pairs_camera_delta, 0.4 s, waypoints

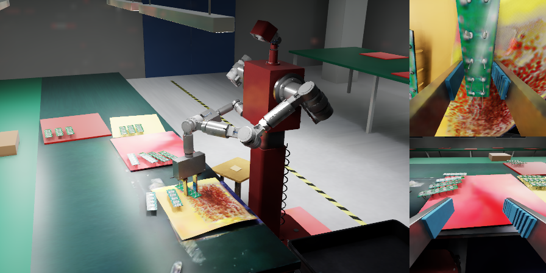R -77 -50 2299, -87 47 -14, -32 -32 89, 74. L -62 240 1795, 3 94 33, 78 -23 58, 40. Camera 860, 0 -94 -34

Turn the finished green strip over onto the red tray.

R: position x=+0 y=+3 z=-17 grip=-3 | L: position x=+0 y=-10 z=-5 rotation rx=+0.2 ry=+0.0 rz=-0.1 grip=-11
